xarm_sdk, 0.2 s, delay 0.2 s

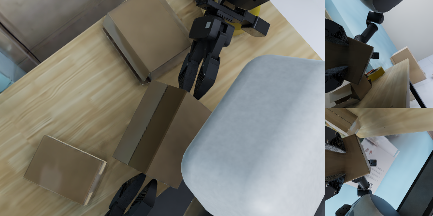R 238 -67 176, -52 85 -10, -49 -20 85, 42. L 161 114 176, 26 -96 -8, 50 20 -84, 44. Camera 143 89 1048, 13 -11 -99, -64 -77 0
right.set_servo_cartesian([238.1, -67.0, 176.0, 97.0, 31.4, -144.7])
right.set_gripper_position(389)
left.set_servo_cartesian([161.2, 113.6, 175.6, -95.2, 32.1, -167.6])
left.set_gripper_position(403)

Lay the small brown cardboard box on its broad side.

right.set_servo_cartesian([243.1, -57.3, 179.2, 88.1, 21.1, -160.4])
right.set_gripper_position(385)
left.set_servo_cartesian([172.6, 114.4, 181.2, -89.0, 20.9, -156.6])
left.set_gripper_position(387)
